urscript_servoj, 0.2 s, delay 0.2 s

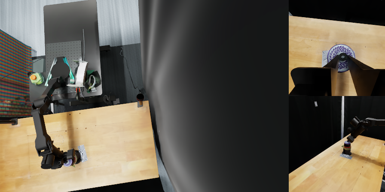R joints 10 134 129 -49 0 0, 584 107 155, 58 10 -81, 18 -98 1, 15. Camera 355 656 1259, -16 1 -99, 7 100 0
servoj([0.1825, 2.3338, 2.2497, -0.8525, 0.0057, -0.0068])
rq_move(211)

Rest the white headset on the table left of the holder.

servoj([0.1864, 2.2468, 2.1644, -0.8615, 0.0038, -0.0124])
rq_move(16)
